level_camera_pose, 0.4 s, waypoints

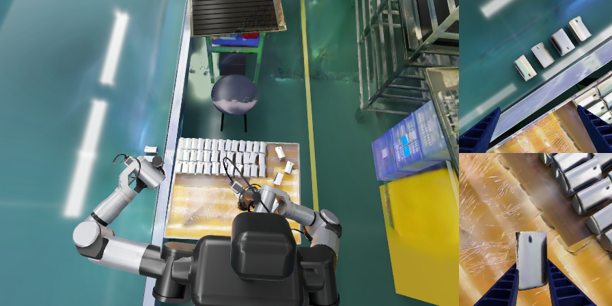R 57 1237 218, -33 91 24, 60 0 80, 35. L -377 1140 298, -30 93 22, 59 0 81, 103. Camera 1319, -1 94 34, 100 1 0
R514809305467591524560500580035 L406785324470593522559500581103

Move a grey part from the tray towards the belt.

R508809305469592525562500578024 L406785324470593522560500580103
